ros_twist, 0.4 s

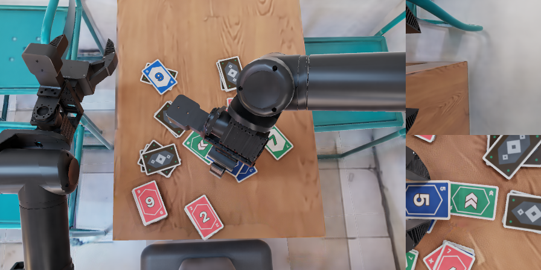R 309 -58 42, -1 0 -100, 82 -57 -1, 53. L 578 232 118, 94 -15 -29, -15 -99 1, 94. Camera 189 -1 750, 24 -1 -97, -4 -100 0

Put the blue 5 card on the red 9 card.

right_twist: {linear: {x: -0.005, y: 0.012, z: 0.003}, angular: {x: 0.00, y: -0.01, z: -0.04}}
right_gripper: {position: 0.050}
left_twist: {linear: {x: 0.000, y: 0.000, z: 0.000}, angular: {x: 0.00, y: 0.00, z: 0.00}}
left_gripper: {position: 0.094}
